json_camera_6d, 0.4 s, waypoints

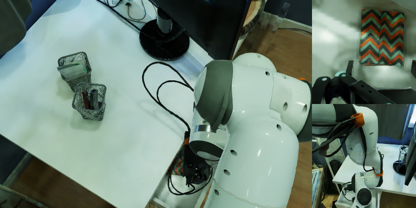R 116 217 1191, -39 36 85, 8 -91 42, 88. Camera 1051, 0 -44 -90
{"arm": {"position": [0.116, 0.217, 1.191], "rotation": [-0.917, -0.228, -0.328, 0.076, -0.906, 0.417], "gripper": 0.088}}

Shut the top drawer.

{"arm": {"position": [0.141, 0.195, 1.114], "rotation": [-0.957, 0.015, -0.290, -0.079, -0.974, 0.211], "gripper": 0.088}}
